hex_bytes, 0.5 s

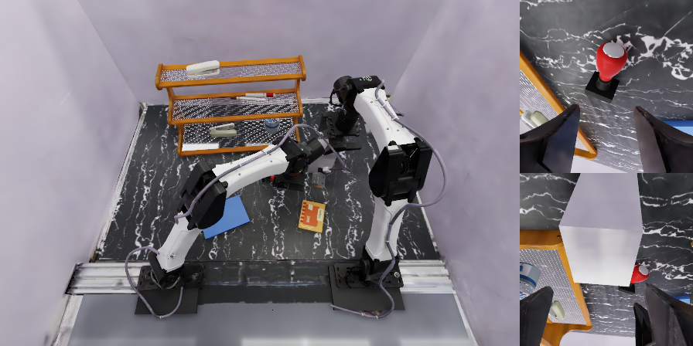R 212 696 542, -3 100 9, 5 9 -99, 91. L 53 763 446, 5 94 32, -17 33 -93, 54. Camera 853, -2 86 51, 100 2 0

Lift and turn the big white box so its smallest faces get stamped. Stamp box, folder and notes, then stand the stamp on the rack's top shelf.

7FF7FD7FE7FC81280601B87C82189B79E7A78FC69F
